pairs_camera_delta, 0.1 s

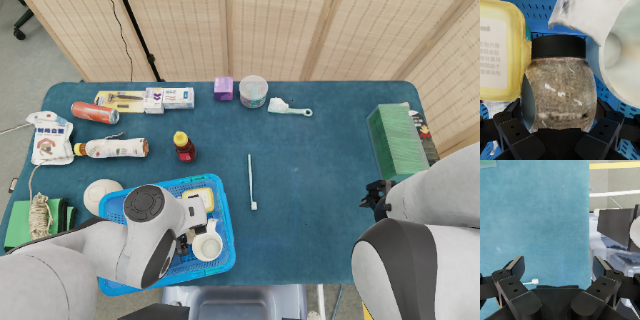R 251 134 520, 0 39 92, -6 92 -39, 85. L -164 202 757, 0 39 92, 27 89 -38, 82. Camera 831, 0 -38 -93

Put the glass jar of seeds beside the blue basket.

L: position x=-5 y=-18 z=-51 rotation rx=+0.7 ry=+0.1 rz=+0.6 grip=-40
